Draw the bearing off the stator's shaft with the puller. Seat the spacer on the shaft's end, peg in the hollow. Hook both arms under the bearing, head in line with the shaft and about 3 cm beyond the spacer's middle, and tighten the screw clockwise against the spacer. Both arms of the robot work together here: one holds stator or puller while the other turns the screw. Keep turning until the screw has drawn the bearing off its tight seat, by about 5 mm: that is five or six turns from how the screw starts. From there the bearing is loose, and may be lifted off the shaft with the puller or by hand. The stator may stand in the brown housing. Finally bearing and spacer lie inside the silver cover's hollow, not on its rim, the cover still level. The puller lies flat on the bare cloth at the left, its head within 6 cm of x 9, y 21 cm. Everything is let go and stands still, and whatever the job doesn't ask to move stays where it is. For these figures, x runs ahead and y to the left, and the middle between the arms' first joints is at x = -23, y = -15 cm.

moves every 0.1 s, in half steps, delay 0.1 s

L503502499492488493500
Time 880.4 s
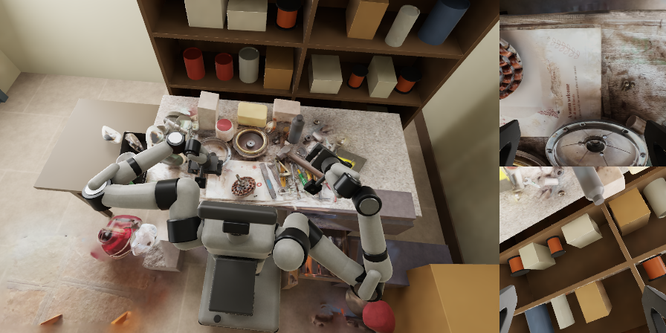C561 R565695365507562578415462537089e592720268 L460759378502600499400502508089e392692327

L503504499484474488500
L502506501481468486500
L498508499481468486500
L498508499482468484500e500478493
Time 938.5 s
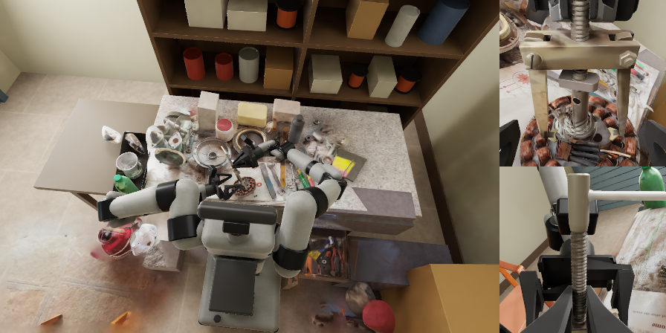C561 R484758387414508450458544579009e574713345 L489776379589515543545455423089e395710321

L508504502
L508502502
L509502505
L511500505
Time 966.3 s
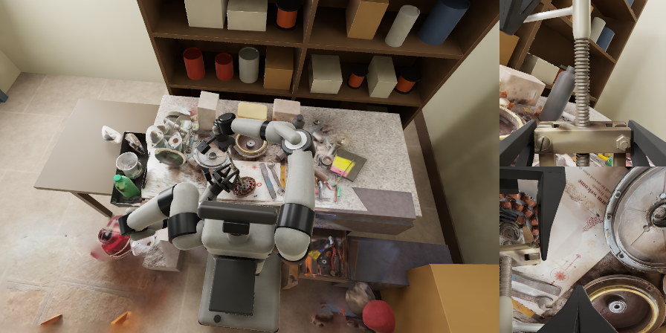C561 R477752402506600492441510580000e538665353 L488761389567464565549456425064e403733316

R537504516
R537504516502504497500
R534506514502506497500
R527508509500506496500
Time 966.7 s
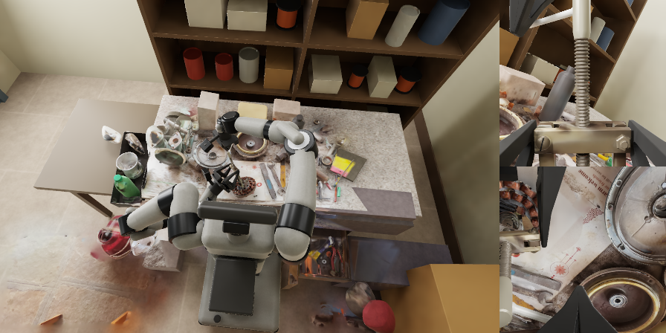C561 R480751404505600493441509580000e539665352 L488761389567464565549456425064e403733316

R520508505
R519508507
R519508507e511508502
R519508507e511508502
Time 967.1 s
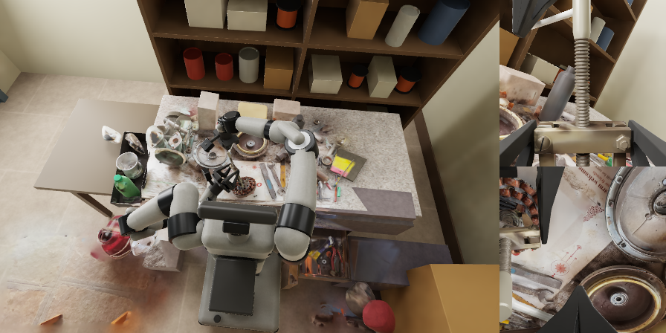C561 R481751405506600493441509580000e540665352 L488761389567464565549456425064e403733316

R514506504
R511506502
R511506502
R511506502 L497498501
R511506502 L496494502
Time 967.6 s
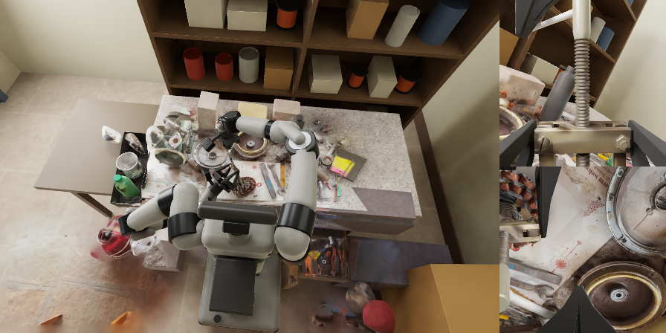C561 R482751405507600494441509581000e540665353 L488761389567464565549456425064e403733316

R509506501 L496494500
R507506500 L496494500
R507506500 L497494501
R507504500 L497494501
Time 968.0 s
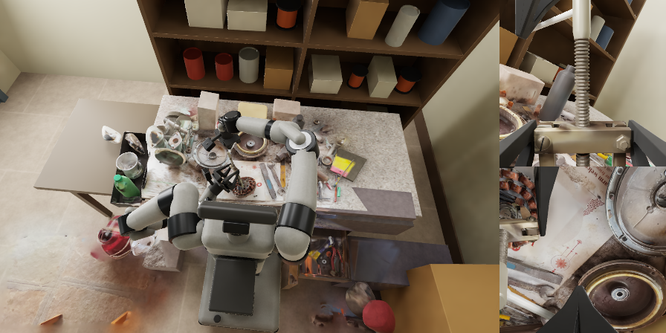C561 R482751406507600494442509581000e541665353 L488761388568465564549456425064e403732316

R505504499 L498494499
R505504499 L498494499
R505504499 L497494501
R505504499 L497494501
R530500497 L497494501
R555498494 L497494501
R566486479 L497494501
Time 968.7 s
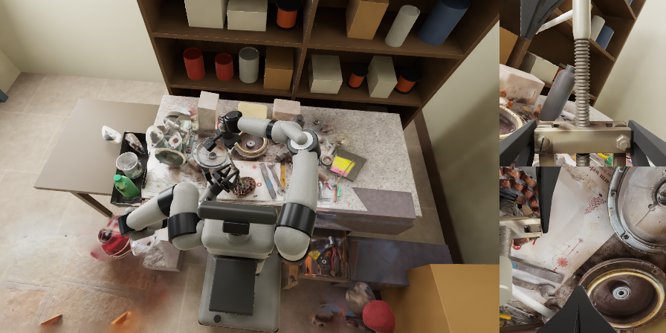C561 R484751405506600494442509581000e543664352 L489761388568465564549456424064e403732316

R564478460 L497494501
R548478459 L497494501
R526480450 L496496502
R511480436 L495498504
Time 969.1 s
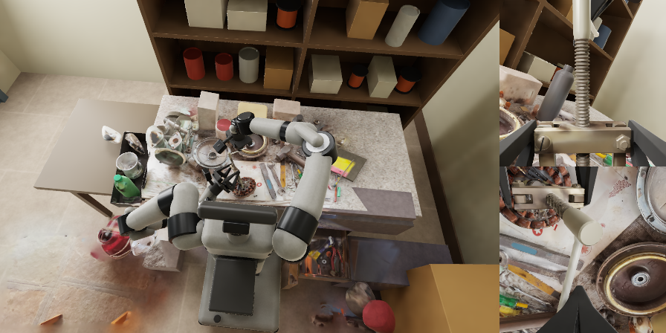C561 R494746400506600495443508582000e551658346 L489761388569464563548457424064e402732316

R503484434 L495498504
R479492438 L495498504
R460498436 L497498505
R454500437496496500500 L497498505
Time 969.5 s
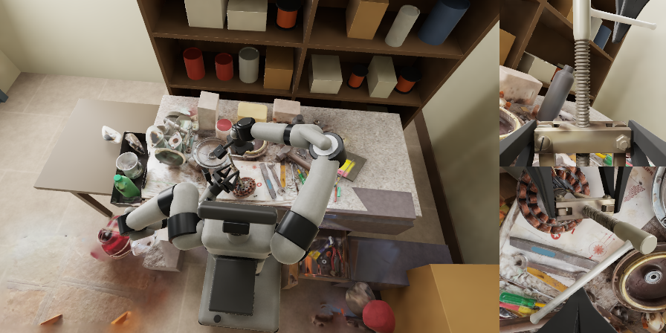C561 R495742391507600496446507584000e553653342 L488761388569464563548457424064e402732316

R435510449493494500500 L499498506
R421520461495494501500 L500498504
R426516476496494502500
R432518503
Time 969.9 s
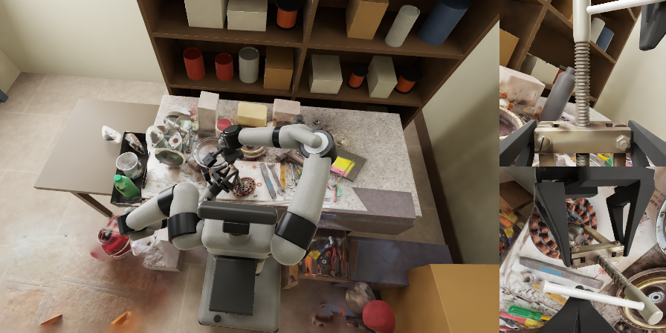C561 R485745383509599494444511582000e547653344 L488760388567464565549456425064e402732316

R433526525 L504500500
R440524522
R455522529
R470524550
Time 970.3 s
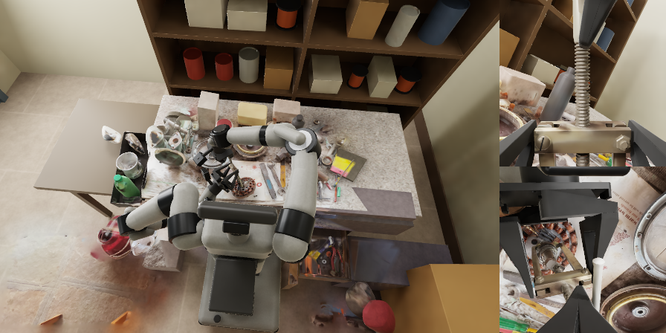C561 R475750388509599493444511582000e539659350 L488760389567464565549456425064e402732316

R476522551
R499514548
R515510549
R519508546
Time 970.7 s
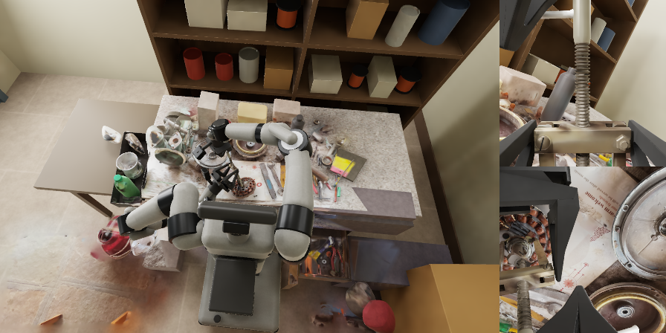C561 R475754398509599493443511582000e536664353 L488760389567464565549456425064e402732316

R536500533
R550492521
R551488517
R551482496
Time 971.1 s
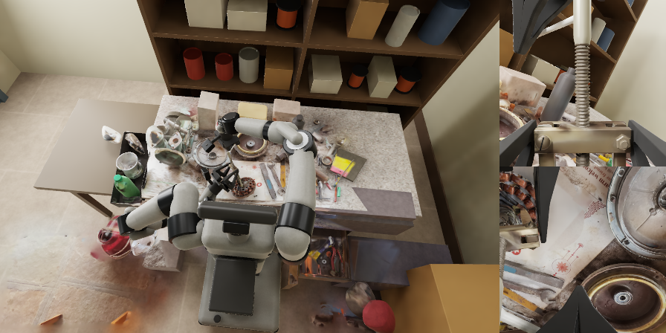C561 R484754406508599493444510582000e540665353 L488760389567464565549456425064e402732316

R546472474e554474477
R539472475e547476477
R531470465
R519466446
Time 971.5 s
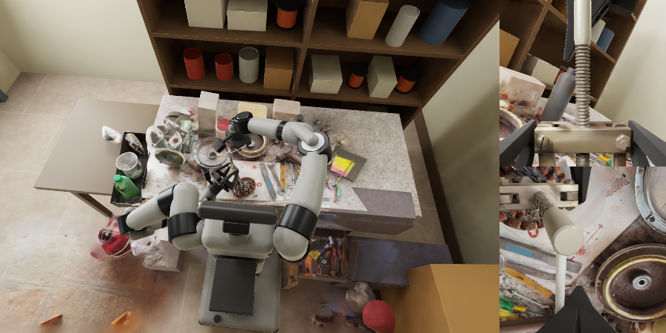C561 R494750402508599492444511582000e549661349 L488760389567464565549456425064e402732316

R508470449
R492476448
R474480439
R467484443
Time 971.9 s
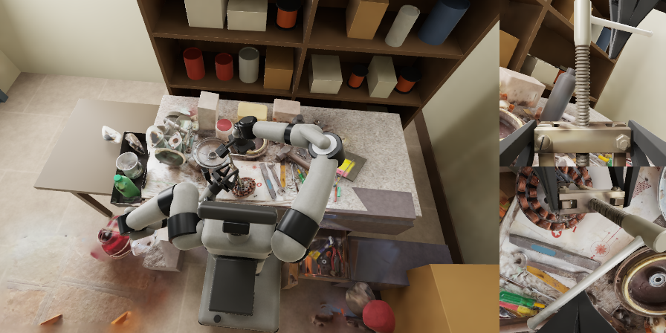C561 R497745392508599493445511583000e554655343 L488760389567464564549457424064e402732316

R453494455
R435500461
R432502461
R425510478501494503500
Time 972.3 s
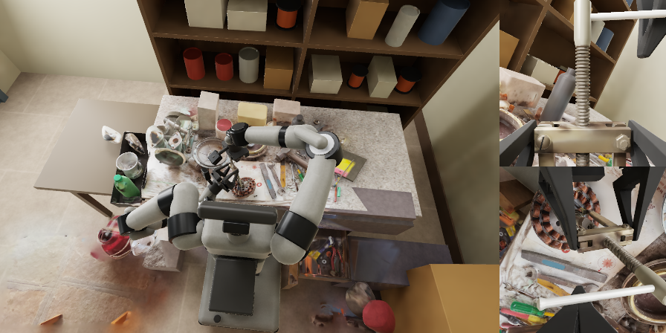C561 R490744384509599493445511583000e551653343 L488760389567464564549457424064e402732316

R425518501
R427518505
R441522520
R452524536
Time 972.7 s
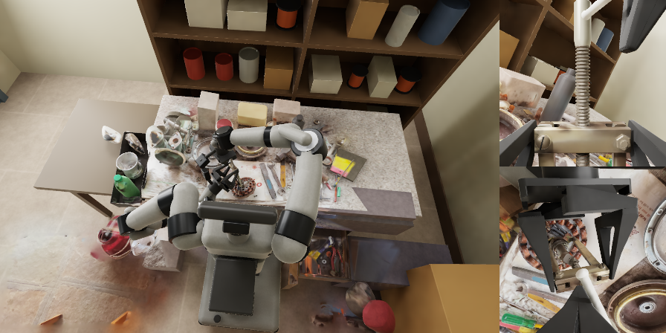C561 R478748385509599493444511583000e542657348 L488760389567464564549457424064e402732316

R456522538
R463512515498494503500
R479506515498496503500
R488504521
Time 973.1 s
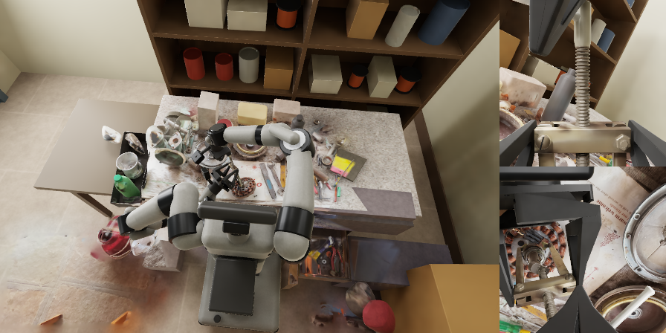C561 R473752391509599493444511582000e536662351 L487760389567464565549456425064e402732316

R493506526
R493504519
R492502514
R490502513
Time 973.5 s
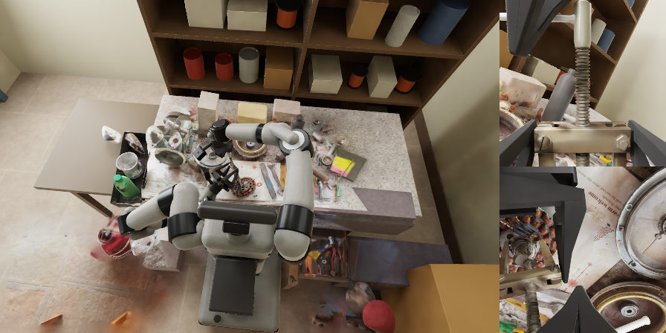C561 R475753396509599493445511583000e536664352 L487760389567464565549456425064e402732316

R490502513
R492502514
R491502511
R491500506
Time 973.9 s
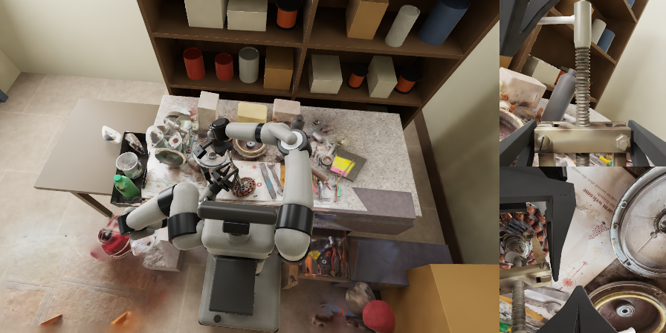C561 R475754399509599493444511582000e535665353 L488760389567464565549456425064e402732316

R488500500
R488498497
R488498497
R489498498
R489498498
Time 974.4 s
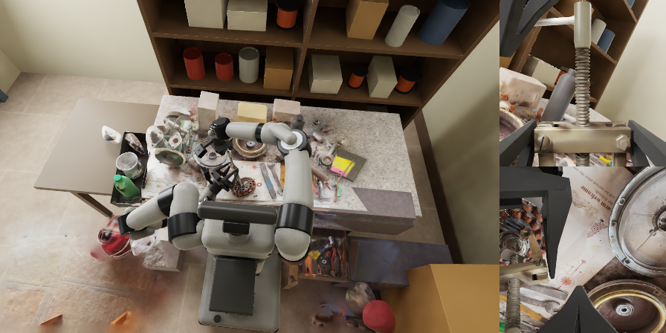C561 R475754399509599493444511582000e535666353 L488760389567464565549456425064e402732316

R489498498
R491498499
R496498500
hold
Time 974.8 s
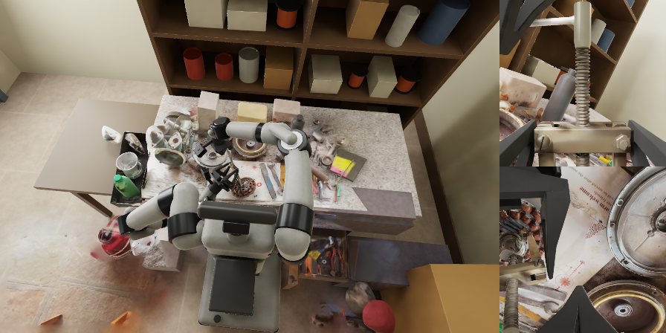C561 R474754400508599493444511582000e535665353 L488760389567464565549456425064e402732316

hold
R491480504501500503500
R482460510500502504500
R491446518499504509500
R504442524500508512500
R533458522496514521500
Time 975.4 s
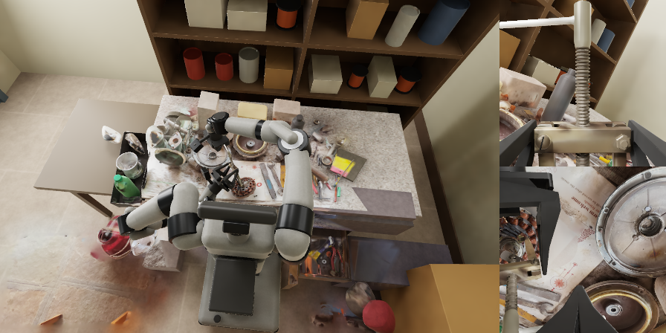C561 R471747401502600492444508583000e536664353 L488760389567464565549456425064e402732316

R556474523494518529500
R572486525495520532500
R574492521492520533500
R565494512492518533500
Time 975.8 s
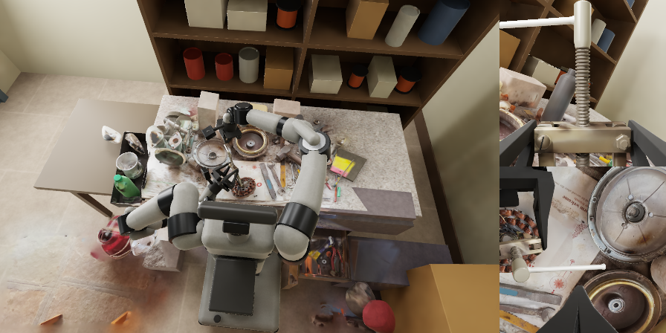C561 R481741406481598489453501588000e551664350 L488760389567464565549456425064e402732316

R563498508494518534500
R557506499494518534514
R555512494494520534507
R549520485493518535516
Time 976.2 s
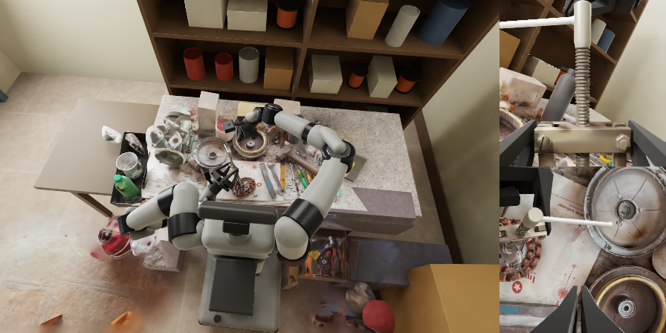C561 R492741408457590489465495594005e567668345 L488760389567464565549456425064e402732316

R545522480491518534511
R543530472492520533522
R539534467494518534516
R538540460492518533522
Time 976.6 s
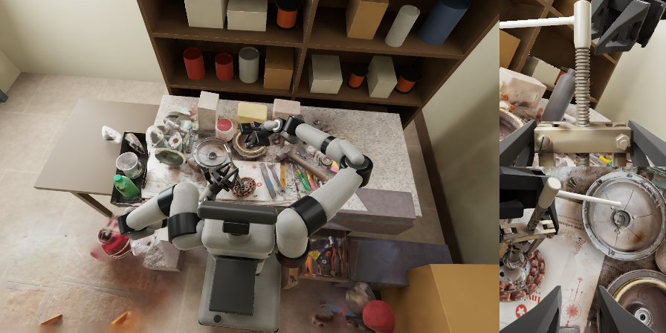C561 R500744404435575493479491597029e580674338 L488760389567464565549456425064e402732316

R539546456490520531515
R536544456489518533522
R535542458491518534515
R522530471493512519508
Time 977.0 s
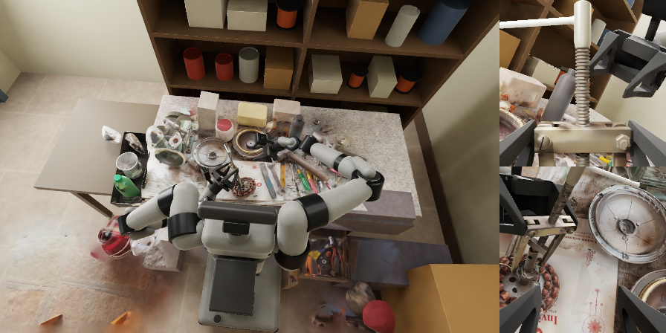C561 R507751397418557499493492599057e588680330 L488760389567464565549456425064e402732316

R518528471492510516515
R515518476496510521515
R518524474495510520508
R517522480494508510500
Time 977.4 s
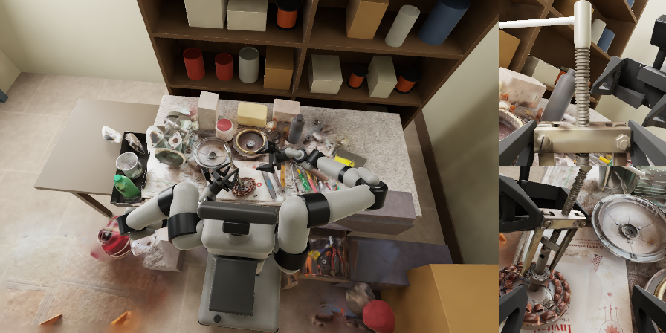C561 R511756392410544503501495600075e592686326 L488760389567464565549456425064e402732316

R511514486497506510515
R510510487498506511515
R514518488495508509508
R513516489495508509500
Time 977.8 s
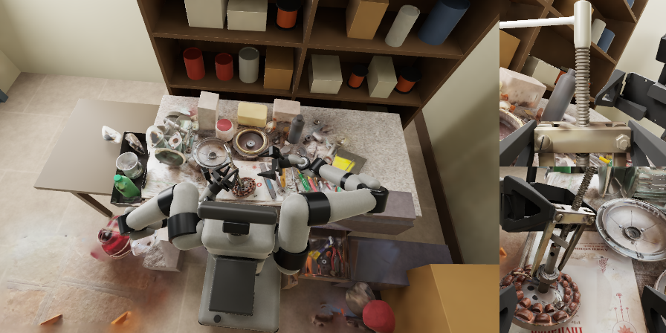C561 R513758389407537506505497600089e593689324 L488760389567464565549456425064e402732316

R512514488498506508500
R512516488496504507500
R513516489496506507500
R511512490497504505500
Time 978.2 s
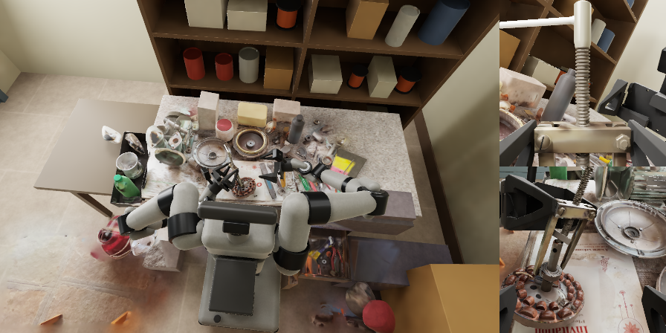C561 R515760388406532509508498600089e594691323 L488760389567464565549456425064e402732316

R505508491
R502506497
R502504497
R502504497
R502504497
R502504497
R502502497
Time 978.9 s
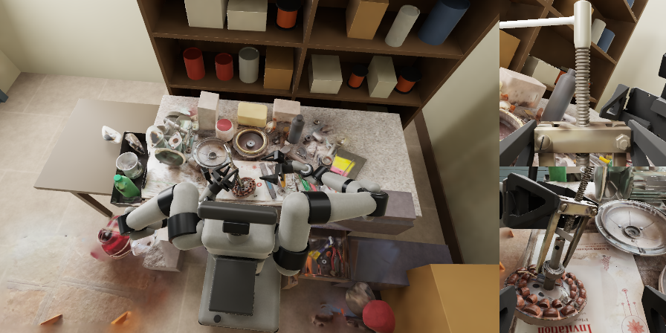C561 R515761387405531509509499600089e595692322 L488760389567464565549456425064e402732316

hold
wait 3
L504498498
L505496499
L508494498
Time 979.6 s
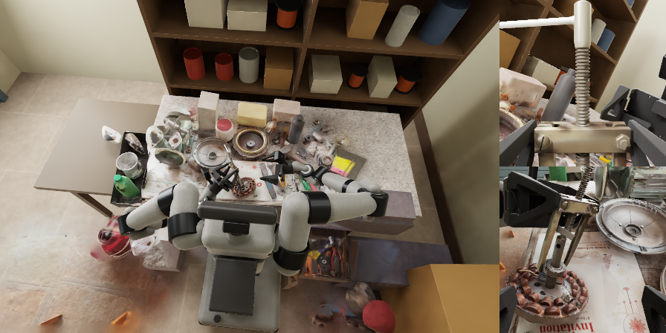C561 R516761386405531509510500600089e595692322 L488760389567464565549456425064e402732316

L510492499
L508496498
L505496499
L505496499
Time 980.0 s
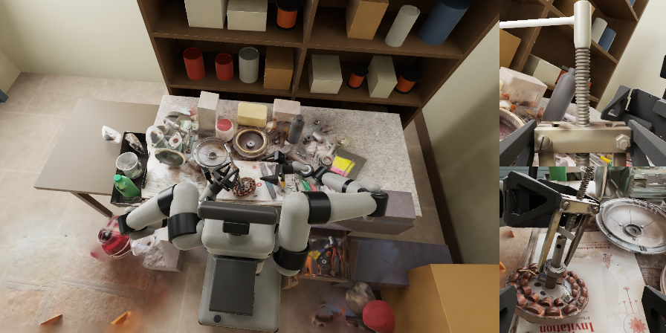C561 R516762386405531509510500600089e595692322 L488760389567465565550456425064e402732317

L505496499
L504498498
L504498498
L504498498
L504498498
L503496499
L503494499
L503492502
L501490503
L500492504
L498492503
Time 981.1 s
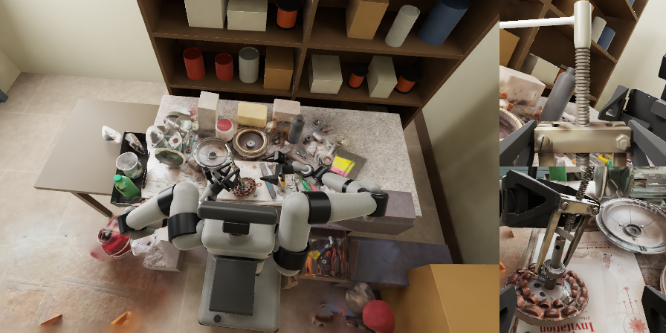C561 R516762386405531509510500600089e595692322 L489759389567465565549456425064e402732317

L498492503
L498494503
L500494504
L500492504
L498494503
L498494503
L498494503
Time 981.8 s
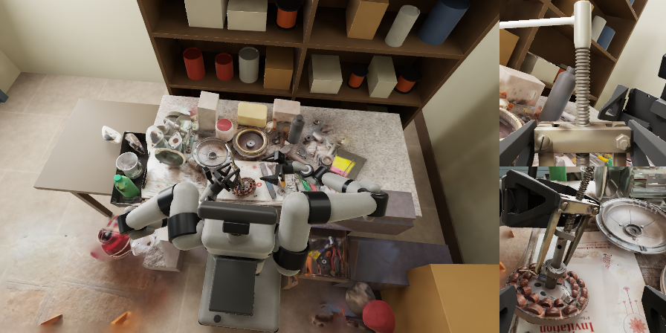C561 R516762386405531509510500600089e595692322 L489760389568465565549456425064e402732317

L498494503
L498494503
L498494503
L499496502
hold
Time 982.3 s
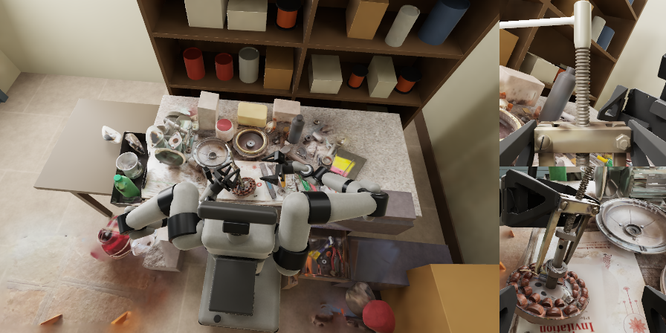C561 R516762386405531509510500600089e595692322 L489759389568465565549456425064e402732317

hold
L501496503
L500492504
L501492505
L501496505
L501498505
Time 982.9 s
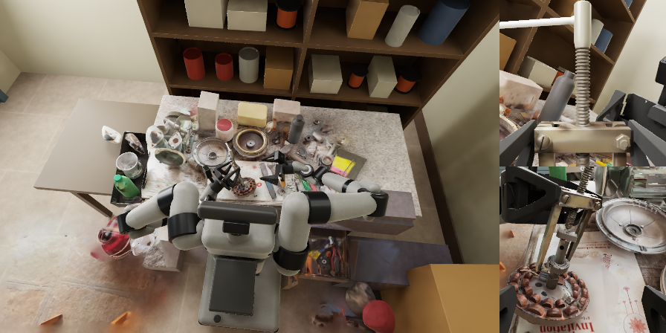C561 R516762386405531509510500600089e595692322 L489757390568464564549456424064e402731317

L500496507
L500496507
L499498506
L499498506
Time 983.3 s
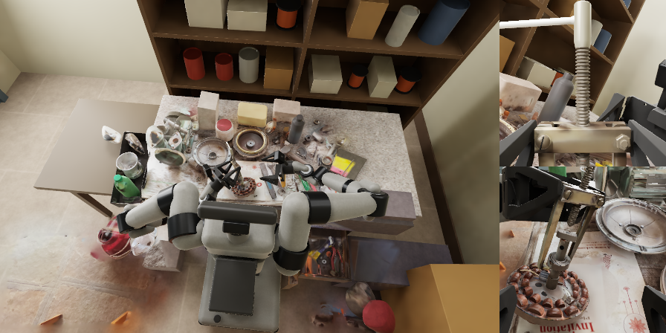C561 R516762386405531509510500600089e595692322 L490756390568464564548457424064e402731318

L497496505
L497496505
L497498505
L497498505
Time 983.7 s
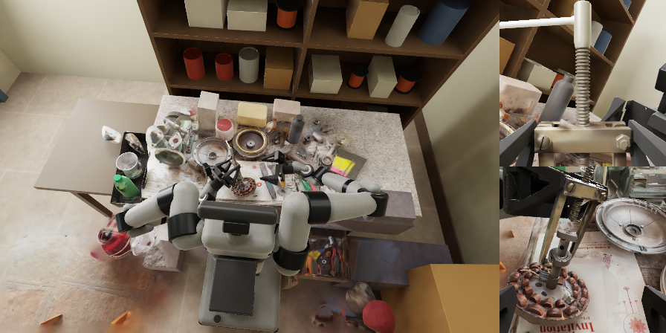C561 R516762386405531509510500600089e595692322 L489754391568464564548457424064e401729318

L497498505
L497496505
L497498505
L497498505
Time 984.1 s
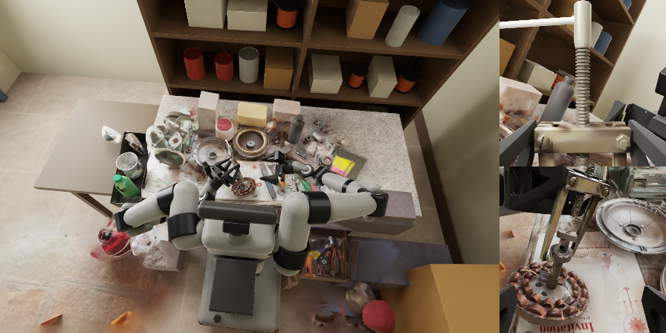C561 R516762386405531509510500600089e595692322 L489753392568464564548457424064e401728319

L497498505
L495496504
L495496504
L498500503
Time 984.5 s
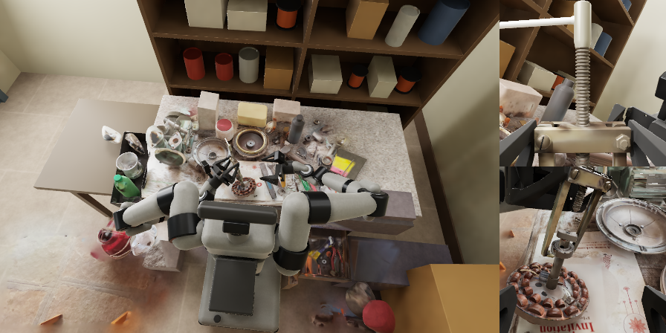C561 R516762386405531509510500600089e595692322 L488752392568464564548457424064e400727319

hold
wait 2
L502502501501498503490
L504504498504498505490
L504504493506500506490
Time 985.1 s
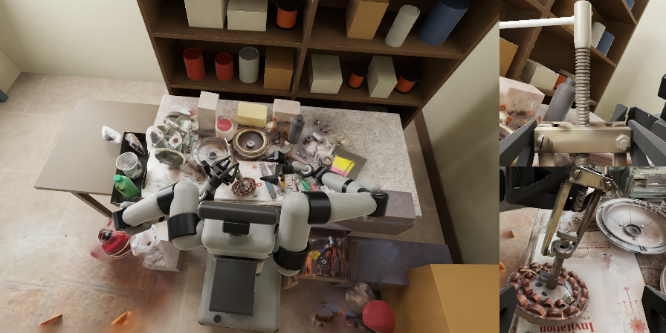C561 R516762386405531509510500600089e595692322 L488752392568465565550457425064e400727319

L504506493507500504490
L504506493507500504490
L504504493505500503490
L500504496
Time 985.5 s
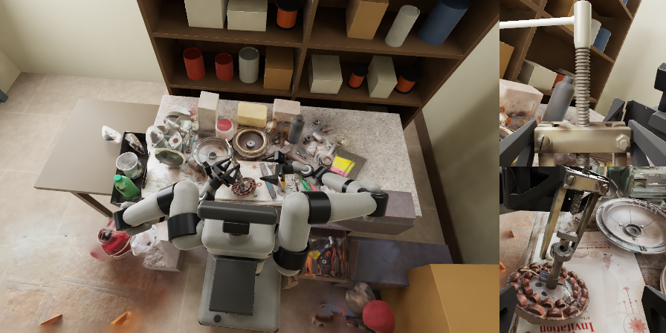C561 R516762386405531509510500600089e595692322 L489753391570465563550462423064e400727319

L499504497
hold
hold
hold
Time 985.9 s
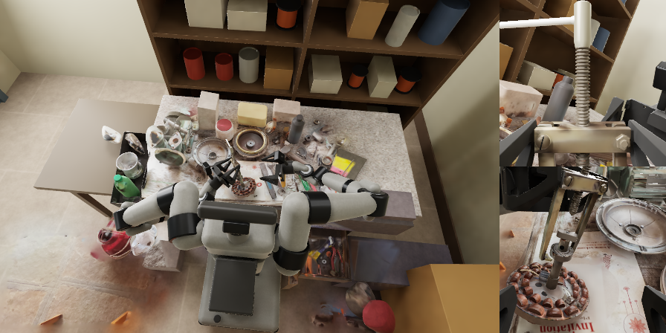C561 R516762386405531509510500600089e595692322 L489753391570464562551463422064e401728319

hold
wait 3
L501500498503500502490
L502500497507500504490
L502498497507498504490
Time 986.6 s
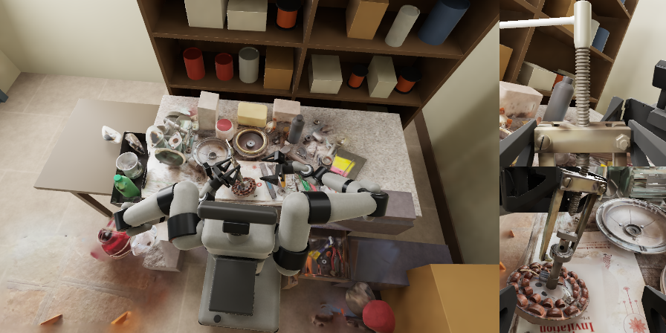C561 R516762386405531509510500600089e595692322 L489753390570464562551464422064e401728319

L503498495507500504490
L506498494507500504490
L505498496509500505490
L502500497
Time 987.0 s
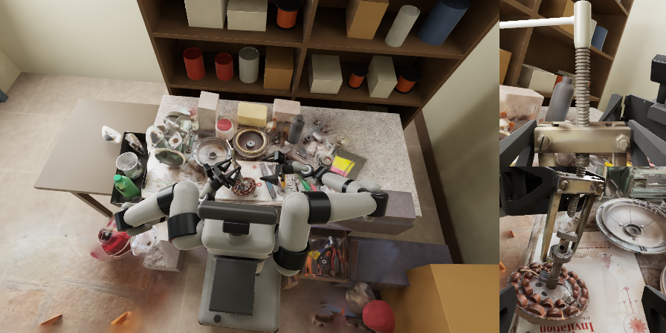C561 R516762386405531509510500600089e595692322 L490753390571463560553470420064e401729319

hold
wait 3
L499496502498500499490
L497492505
L496488507495500497490
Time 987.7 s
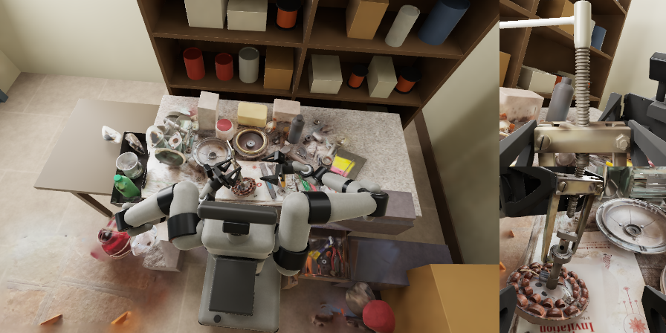C561 R516762386405531509510500600089e595692322 L490753389571463560553471420064e401729319

L495486509495500497490
L498488508497502498490
L498490508497502498490
L500490504
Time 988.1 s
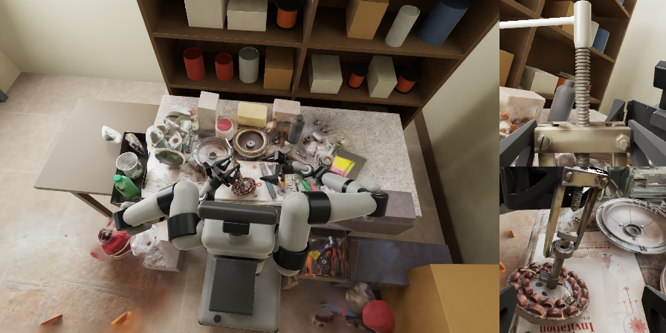C561 R516762386405531509510500600089e595692322 L489751391570464562553467421064e400728319

L502490501
L502490501
L502490501
L502490501
L502490501
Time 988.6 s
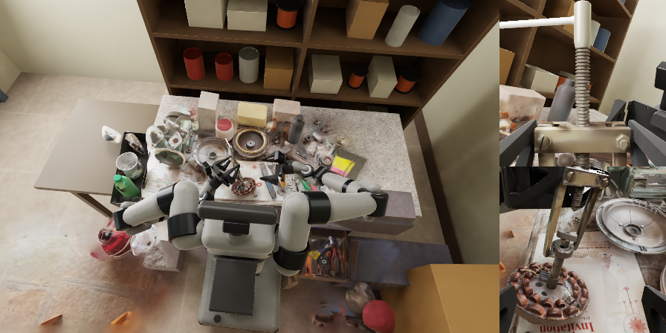C561 R516762386405531509510500600089e595692322 L489751391570464562553467422064e400727319

L502490501
L501492503
L501492503
L499494502
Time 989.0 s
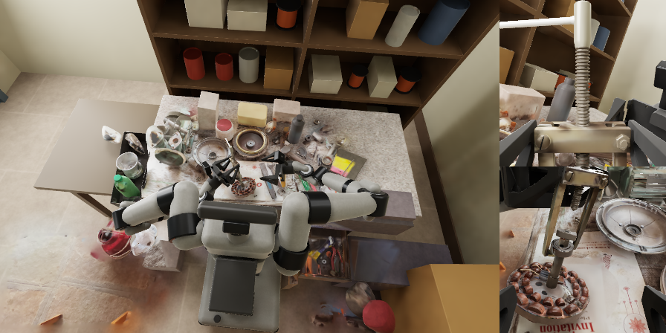C561 R516762386405531509510500600089e595692322 L489751391570465562552467422064e400726319

L500494500
L500496500
L499496502
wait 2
L498498503497500498490
L497500505493500496490
L497502505491500495490
L497506505491502495490
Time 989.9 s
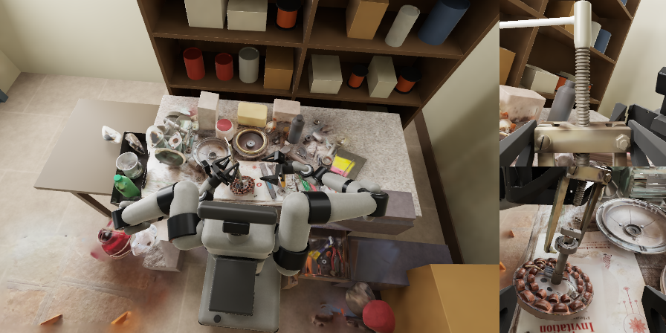C561 R516762386405531509510500600089e595692322 L488750392569464563552464422064e400726319

L498510503491502495490
L498510503490502497490
L499510502494500499490
L501508498
